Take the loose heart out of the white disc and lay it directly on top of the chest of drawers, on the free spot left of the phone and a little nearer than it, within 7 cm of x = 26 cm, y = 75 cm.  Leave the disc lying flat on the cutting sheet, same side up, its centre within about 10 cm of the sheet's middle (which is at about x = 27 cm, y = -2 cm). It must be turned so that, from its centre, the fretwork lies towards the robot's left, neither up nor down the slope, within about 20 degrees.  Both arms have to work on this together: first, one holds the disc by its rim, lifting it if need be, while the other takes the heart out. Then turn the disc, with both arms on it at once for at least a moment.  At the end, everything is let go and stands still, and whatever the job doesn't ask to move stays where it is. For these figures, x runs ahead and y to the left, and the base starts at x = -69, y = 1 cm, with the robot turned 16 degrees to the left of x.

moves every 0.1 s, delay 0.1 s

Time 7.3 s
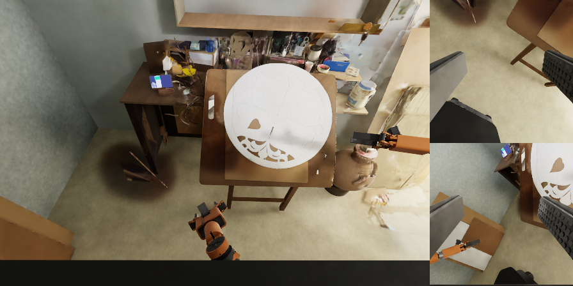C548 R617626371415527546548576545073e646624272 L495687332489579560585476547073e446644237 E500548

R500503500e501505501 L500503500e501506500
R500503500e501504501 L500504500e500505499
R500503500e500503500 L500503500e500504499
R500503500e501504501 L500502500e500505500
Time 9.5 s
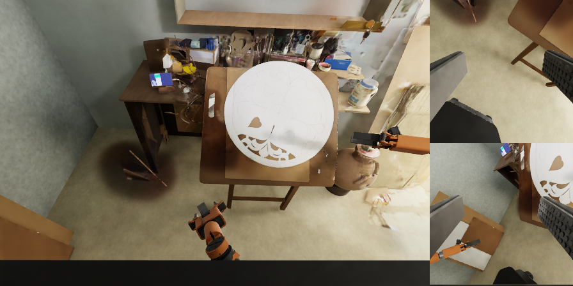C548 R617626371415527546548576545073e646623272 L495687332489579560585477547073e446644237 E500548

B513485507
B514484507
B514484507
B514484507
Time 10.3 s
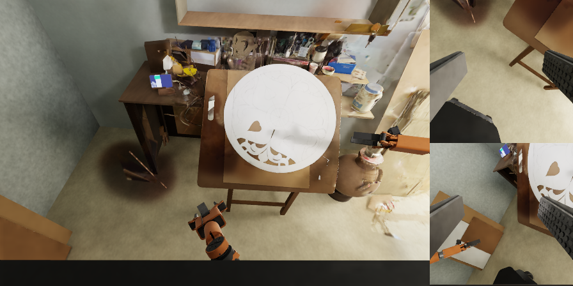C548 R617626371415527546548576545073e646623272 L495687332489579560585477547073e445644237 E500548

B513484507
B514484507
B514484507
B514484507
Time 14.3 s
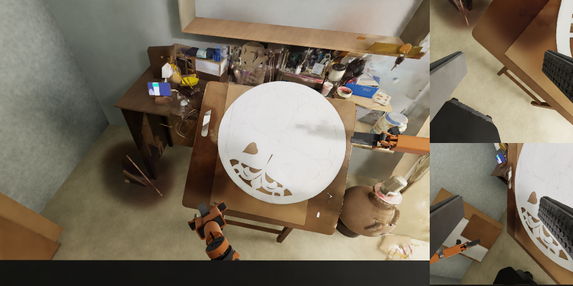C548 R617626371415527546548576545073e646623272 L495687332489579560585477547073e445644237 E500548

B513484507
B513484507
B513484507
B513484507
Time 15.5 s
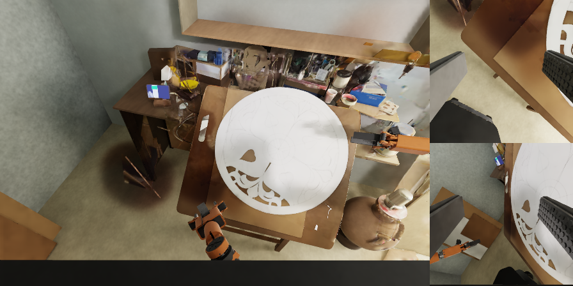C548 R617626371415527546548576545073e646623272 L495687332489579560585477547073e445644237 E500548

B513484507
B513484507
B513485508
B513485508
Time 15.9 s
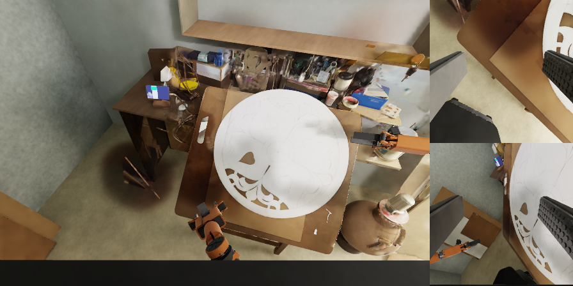C548 R617626371415527546548576545073e646623272 L495687332489579560585477547073e445644237 E500548

B513484508
B513484507
B513484507
B513484507
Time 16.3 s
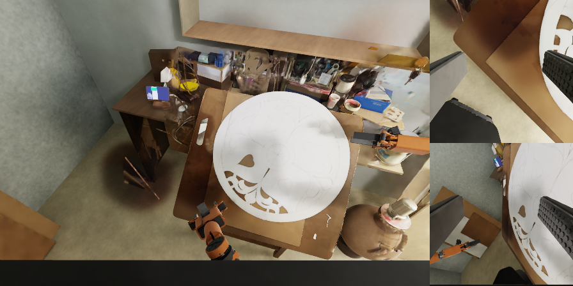C548 R617626371415527546548576545073e646623272 L495687332489579560585477547073e445644237 E500548

B513484507
B513484507
B513484507
B513484507
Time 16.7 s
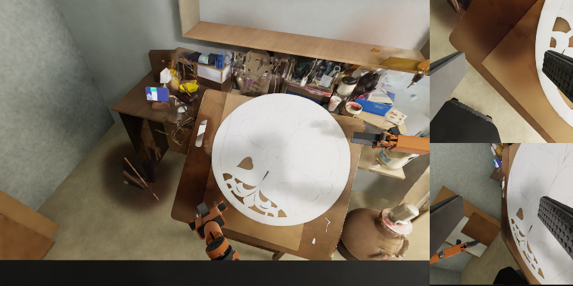C548 R617626371415527546548576545073e646623272 L495687332489579560585477547073e445644237 E500548

B513484507
B513484507
B513484507
B513484507
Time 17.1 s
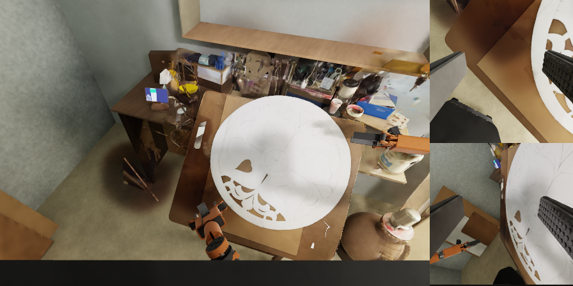C548 R617626371415527546548576545073e646623272 L495687332489579560585477547073e445644237 E500548

B513484508
B513484508
B513484508
B513484507
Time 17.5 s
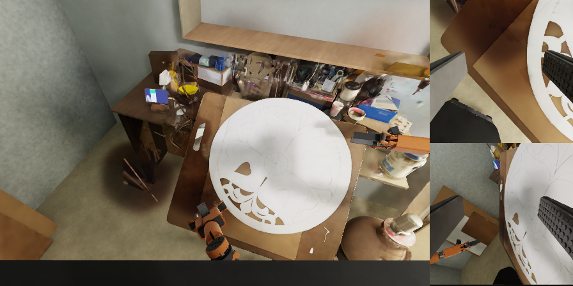C548 R617626371415527546548576545073e646623272 L495687332489579560585477547073e445644237 E500548

B513484507
B513484507
B513484507
B513484507
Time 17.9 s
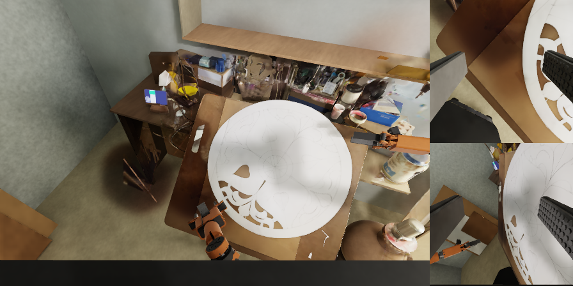C548 R617626371415527546548576545073e646623272 L495687332489579560585477547073e445644237 E500548

B513484507
B513484508
B513484507
B513484507
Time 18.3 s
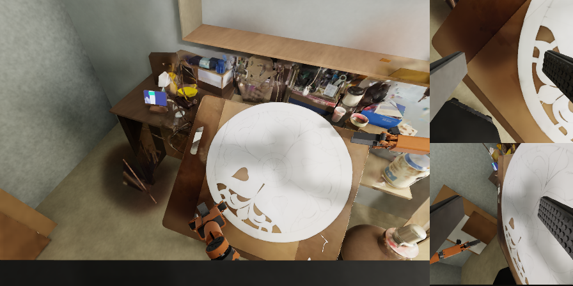C548 R617626371415527546548576545073e646623272 L495687332489579560585477547073e445644237 E500548

B513484507
B513484507
B513484507
B513484508
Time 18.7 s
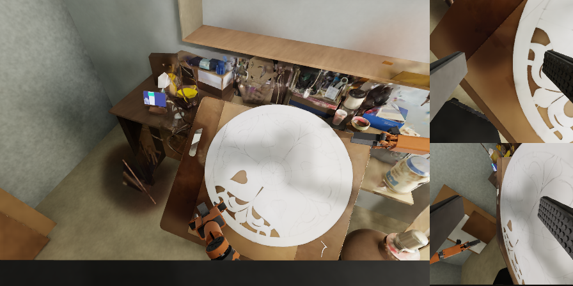C548 R617626371415527546548576545073e646623272 L495687332489579560585477547073e445644237 E500548

B513484508
B513484507
B513484507
B513484507
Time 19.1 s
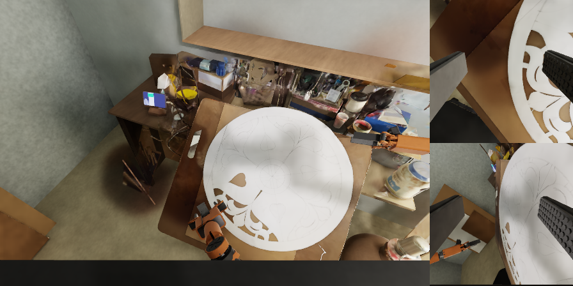C548 R617626371415527546548576545073e646623272 L495687332489579560585477547073e445644237 E500548

B513484507
B513484507
B513484507
B513484507
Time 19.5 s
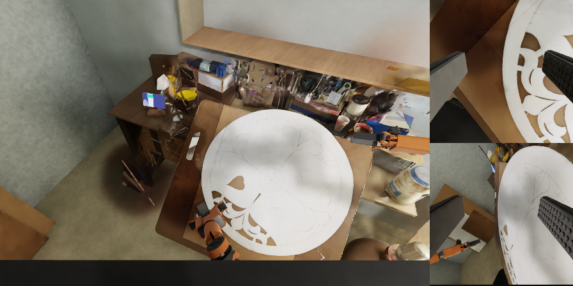C548 R617626371415527546548576545073e646623272 L495687332489579560585477547073e445644237 E500548

B513484507
B513484507
B513484508
B513484508
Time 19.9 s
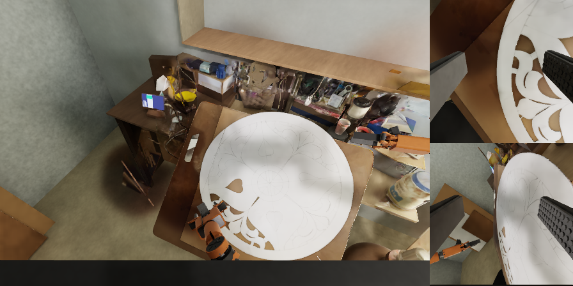C548 R617626371415527546548576545073e646623272 L495687332489579560585477547073e445644237 E500548

B513484507
B513484507
B513484507
B513484507
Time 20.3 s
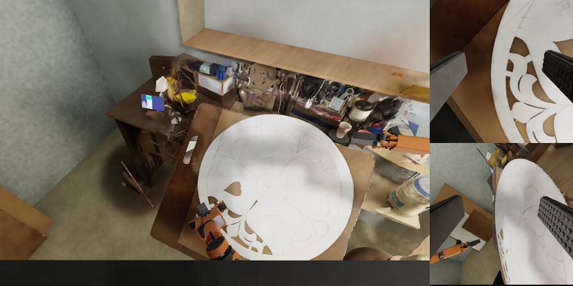C548 R617626371415527546548576545073e646623272 L495687332489579560585477547073e445644237 E500548

B513484508
B513484508
B512484507
B512484507
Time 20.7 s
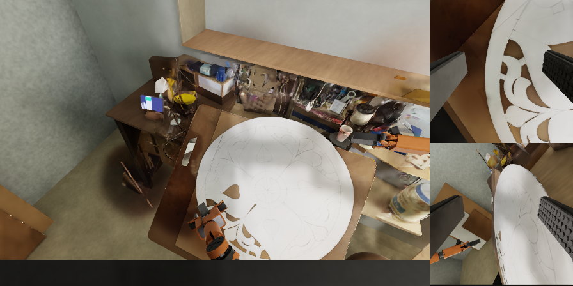C548 R617626371415527546548576545073e646623272 L495687332489579560585477547073e445644237 E500548

B509488505
B506491503
B503495502
hold
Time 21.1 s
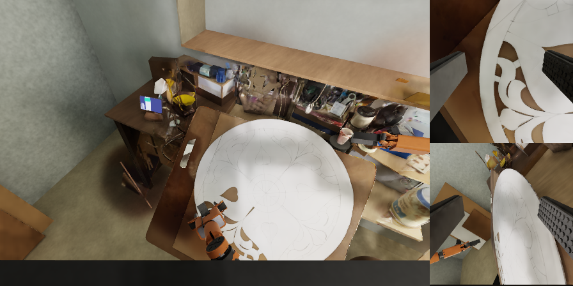C548 R617626371415527546548576545073e646623272 L495687332489579560585477547073e445644237 E500548

hold
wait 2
R495508513501498501489
R490515525501497503489
R488515527501497504492
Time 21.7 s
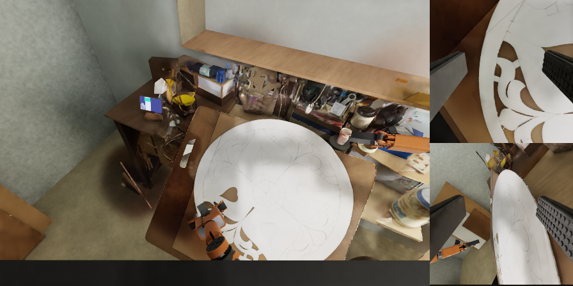C548 R616628374414525544546576546066e645622276 L495687332489579560585477547073e445644237 E500548

R489514527501497503490
R488515528501497503491
R489512524501497503493
R485512522500498503492
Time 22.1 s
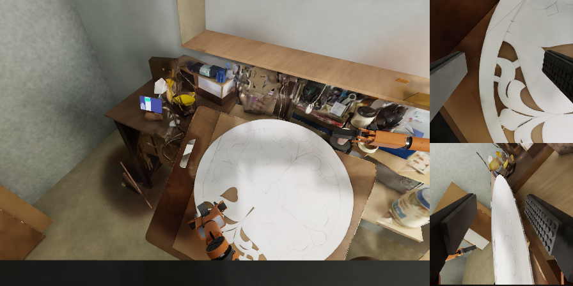C548 R612635385411520541540577550050e642615288 L495687332489579560585477547073e445644237 E500548

R482512522500498503494
R480512513500499501491
R479507506
R487508501
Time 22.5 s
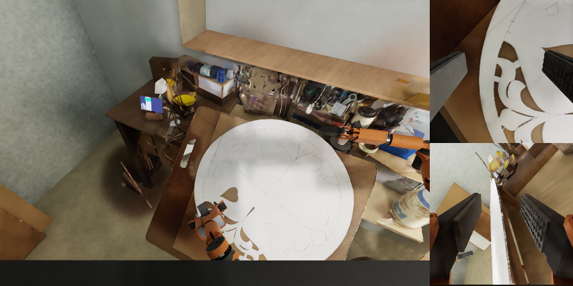C548 R604640393410518539538578551041e639609297 L495687332489579560585477547073e445644237 E500548

R490507501500499501495e494503501
R487506501
R486505501
R492504500
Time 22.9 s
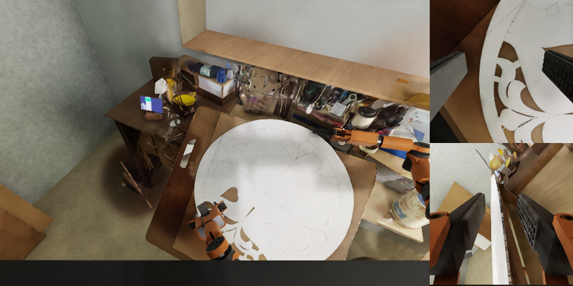C548 R599642393409517538537578551034e636612297 L495687332489579560585477547073e445644237 E500548

R494503500
R493503501
R493503501
R494503500
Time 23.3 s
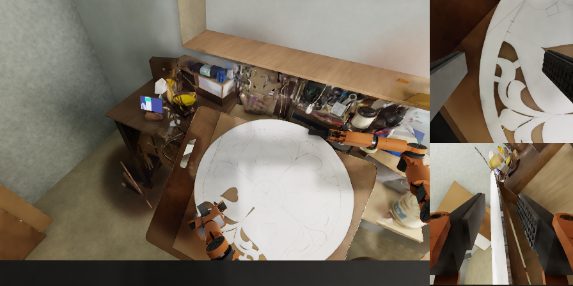C548 R596644393409517538537578551034e634614296 L495687332489579560585477547073e445644237 E500548

R495503500
R495503500
R495502501
R496502501
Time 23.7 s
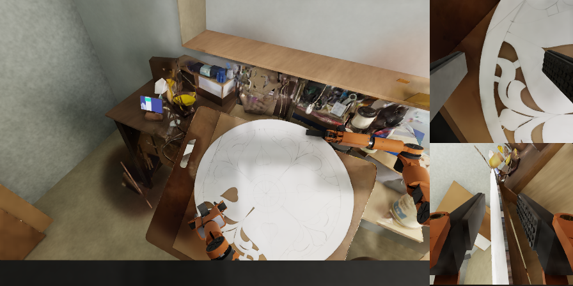C548 R594645394409517538537578551034e633615296 L495687332489579560585477547073e445644237 E500548

R498501500500500500466
R500500500500500500466
R500501500500500500479
R500501501500501500494
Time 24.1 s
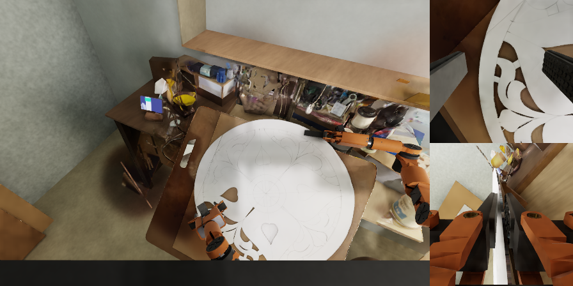C548 R593644393409516538535578551007e632616296 L495687332489579560585477547073e445644237 E500548

R501501501500501499494
R501502501500500499494
hold
hold
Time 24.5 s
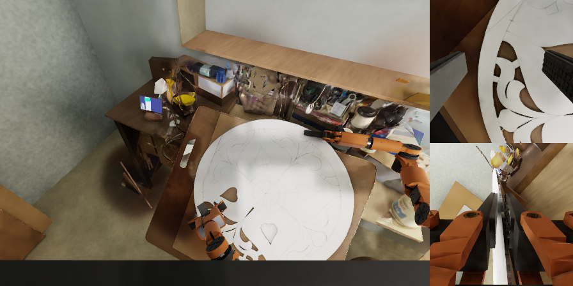C548 R592644393409516538535578551007e632616295 L495687332489579560585477547073e445644237 E500548

hold
hold
R499498498
R498495496501500500494
R495490491503500500494
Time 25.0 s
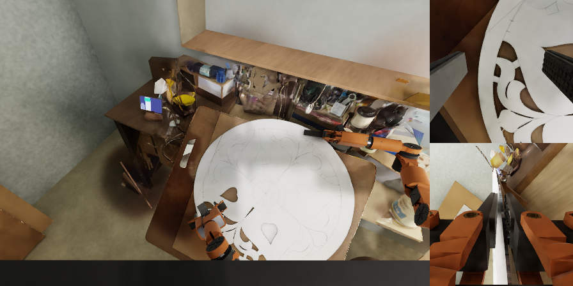C548 R592644393409517538536578551007e632617294 L495687332489579560585477547073e445644237 E500548

R493485486504499499494
R490481480505499499495
R488476477505498499500
R487474475506498498500
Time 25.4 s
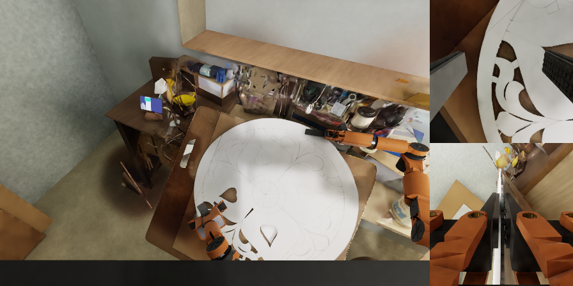C548 R589636387409516539537575555003e630624287 L495687332489579560585477547073e445644237 E500548

R487474474506498498500
R487474473507498498500
R488474473507498498499
R488471474507498498499
